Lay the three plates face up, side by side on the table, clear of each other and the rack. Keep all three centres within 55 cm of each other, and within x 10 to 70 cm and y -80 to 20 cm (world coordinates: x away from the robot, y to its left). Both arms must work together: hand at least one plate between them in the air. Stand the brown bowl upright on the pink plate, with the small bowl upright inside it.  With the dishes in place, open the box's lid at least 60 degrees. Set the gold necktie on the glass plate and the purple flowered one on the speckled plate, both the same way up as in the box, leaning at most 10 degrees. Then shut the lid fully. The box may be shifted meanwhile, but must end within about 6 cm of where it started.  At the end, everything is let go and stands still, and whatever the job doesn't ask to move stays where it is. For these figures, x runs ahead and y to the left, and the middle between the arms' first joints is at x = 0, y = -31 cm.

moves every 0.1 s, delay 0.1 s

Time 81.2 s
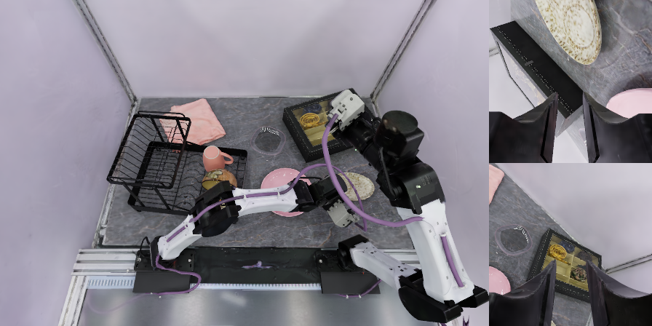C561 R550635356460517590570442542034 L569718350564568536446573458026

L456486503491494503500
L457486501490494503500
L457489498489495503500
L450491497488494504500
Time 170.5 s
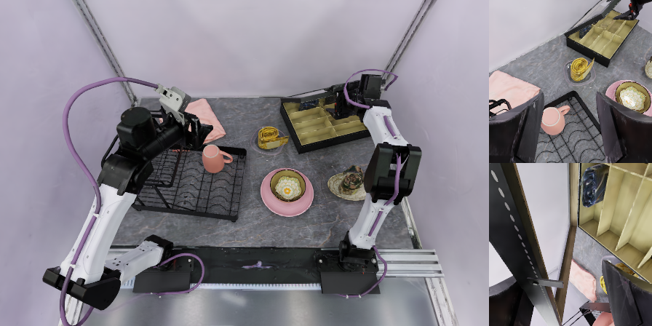C561 R577696428478563574520577440070 L470647361561515578579498439056

R510529461491499498500
R510530462491499498493
R510531464491498497493
R509527467492498497495
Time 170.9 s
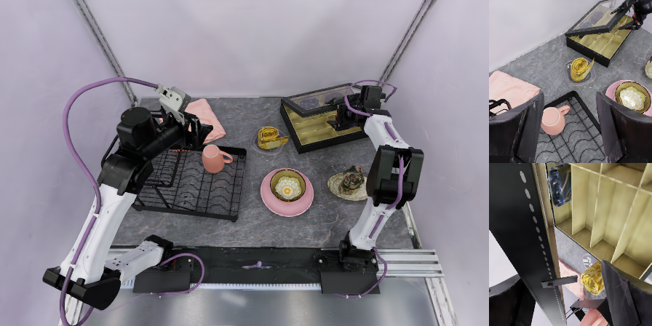C561 R579706421479569570521573435064 L470647361561515578579498439056

R509533466490498497500
R509535467490499497500
R508527472492499497500
R508529473492499497494
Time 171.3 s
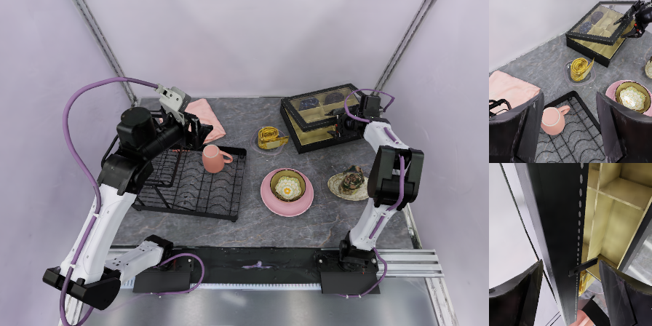C561 R580716415479574564522567429064 L470647361561515578579498439056

R508530476492499497494
R508531479493499497495
R508532480492500497500
R507532483493500498500
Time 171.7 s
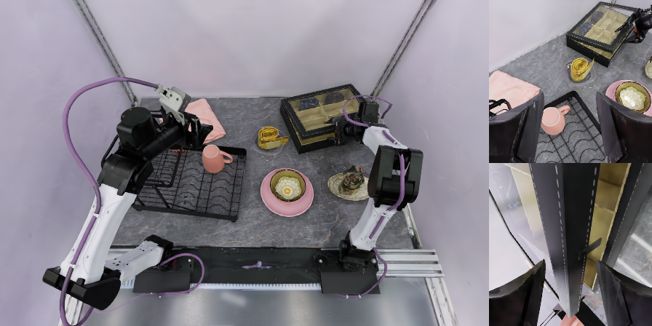C561 R580721412480576562524565428058 L470647361561515578579498439056

R507533485493500498500
R506535485493500499500
R507536485493500498500
R506538482491501499500
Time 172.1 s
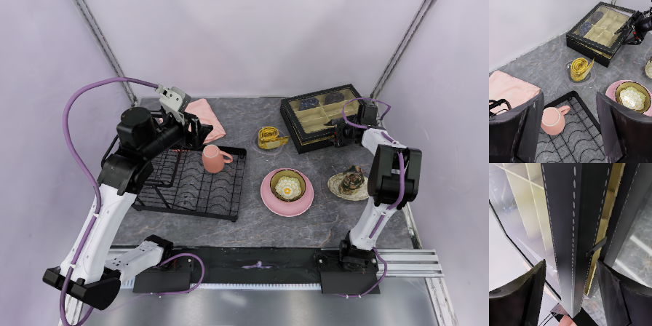C561 R581723413480574564525567430057 L470647361561515578579498439056

R506541479489501499500
R506540476487501499500
R506538473486501499500
R505527469486501499505
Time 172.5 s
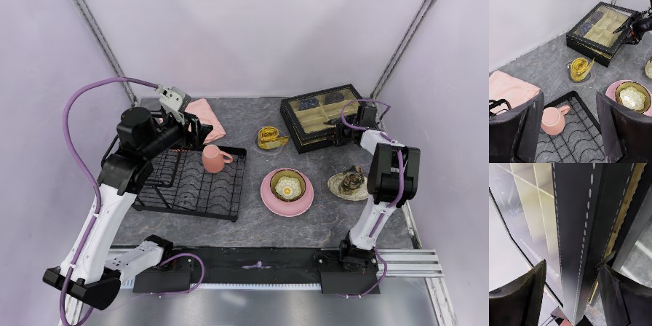C561 R581724415480572567525570433056 L470647361561515578579498439056

R506517467488501500505
R506498463490501501516
R507481458492501501513
R508465456494501502521
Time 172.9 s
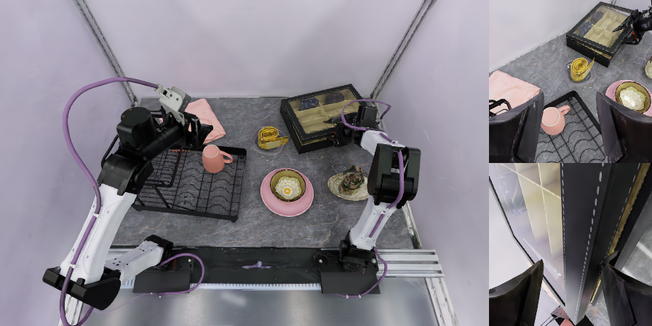C561 R581721414480571568525571434072 L470647361561515578579498439056

R507454459496500502512
R504463470498499502509
R500479477498498502500
R499493483497498502500
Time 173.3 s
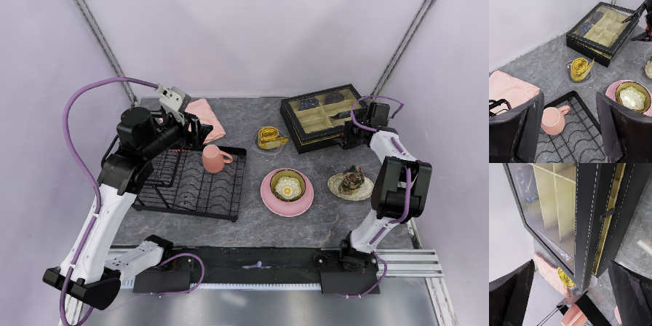C561 R584709407481570569523571433084 L470647361561515578579498439056

R499500485496498502500
R500499486496498501500
R500499487497498501500
R501498489
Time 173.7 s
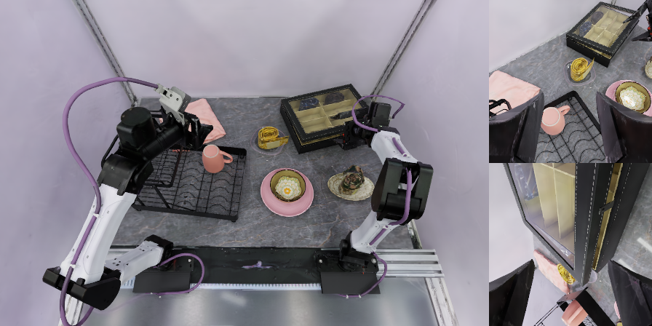C561 R584710405480572566523569432084 L470647361561515578579498439056

R500496492
R499496495
R499499497
R499503498
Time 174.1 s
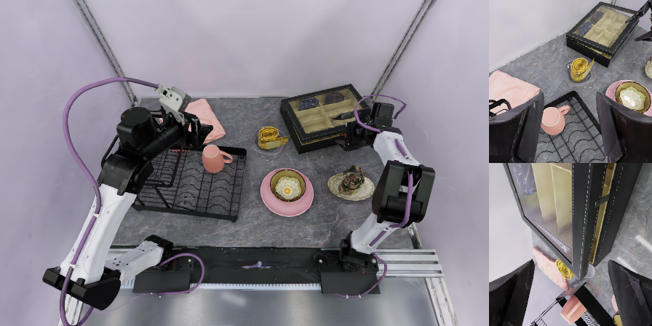C561 R584708404479572566524570432084 L470647361561515578579498439056

R500505499
R500505500
R500504500
R500503501
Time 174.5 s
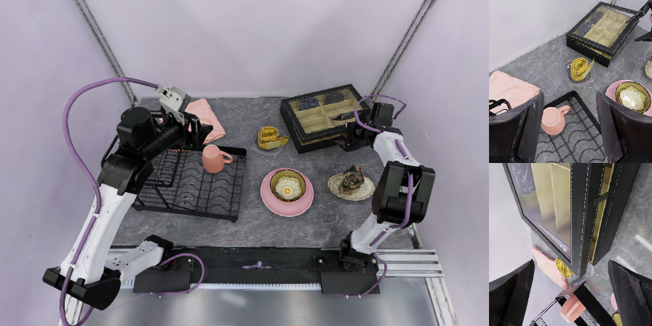C561 R584708403479572566524569432084 L470647361561515578579498439056

R500503501
R500502501
R501501501
R501501501
R501501502
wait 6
R500505503492501498493
R500510504484501496492
R500513505477501494486
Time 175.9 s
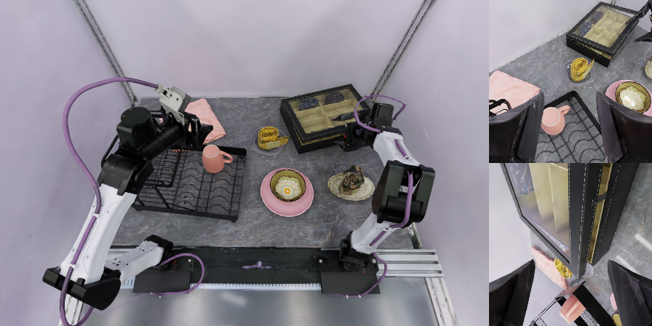C561 R584709405480574564523567429078 L470647361561515578579498439056

R499516501473501492491
R495519493469500492486
R495522488467500492491
R497524484469500492489
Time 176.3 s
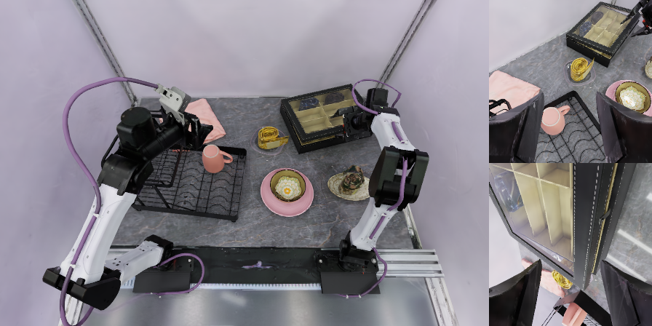C561 R584713411485587547526550417061 L470647361561515578579498439056

R498524481471500493495
R498525477477500495500
R498522479484499496500
R498521480489499497500
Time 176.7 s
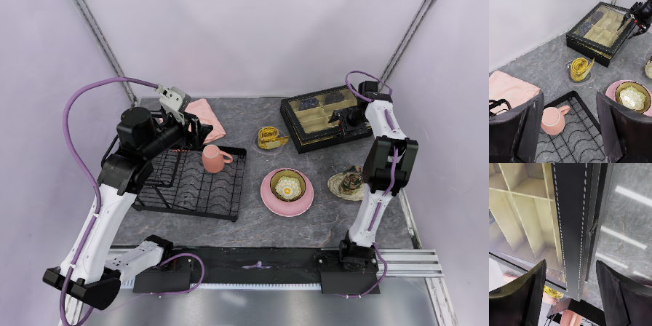C561 R584720410489595530528532409057 L470647361561515578579498439056

R498520484493499497500
R497524486494499498500
R497524490495499498500
R498522492496499498500
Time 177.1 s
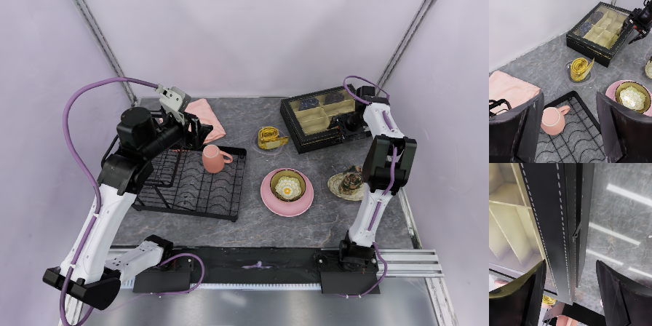C561 R585726407489596526528528408057 L470647361561515578579498439056

R498522494497499498500
R498525493497499498500
R498527493496499498500
R498532488494499498500
